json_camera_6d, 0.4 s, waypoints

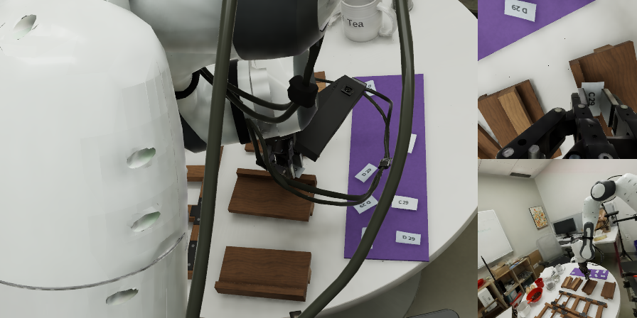R 87 11 951, 21 59 78, -57 73 -39, 20. Camera 853, -23 -57 -79
{"arm": {"position": [0.087, 0.011, 0.951], "rotation": [0.797, 0.359, -0.486, -0.565, 0.727, -0.390], "gripper": 0.020}}

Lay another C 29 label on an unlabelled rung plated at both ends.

{"arm": {"position": [-0.093, 0.055, 0.973], "rotation": [0.935, 0.092, -0.344, -0.269, 0.815, -0.513], "gripper": 0.008}}
